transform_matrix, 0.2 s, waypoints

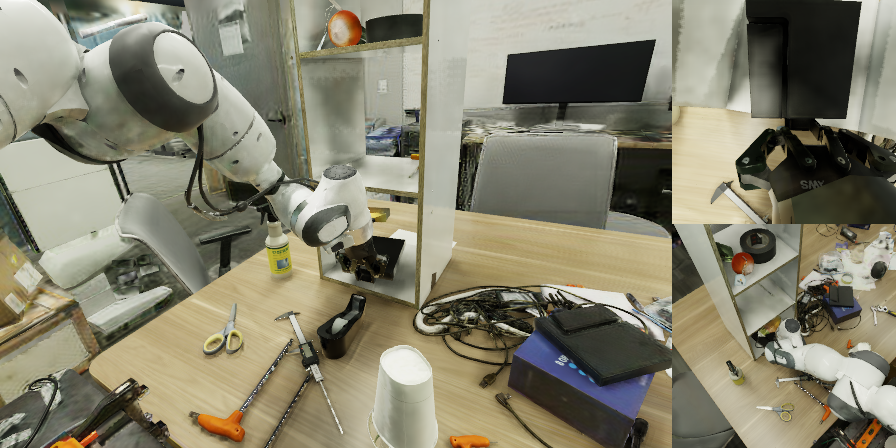R 769 55 58, 32 6 -94, 18 -98 0, 37. Camera 118 -332 563, 74 54 -41, 56 -83 -7
matrix: 0.928 0.184 0.325 0.769 0.173 -0.983 0.061 0.055 0.330 0.000 -0.944 0.058; gripper: 0.037

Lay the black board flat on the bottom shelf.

matrix: 0.932 0.201 0.302 0.779 0.192 -0.980 0.060 0.056 0.308 0.002 -0.951 0.040; gripper: 0.000
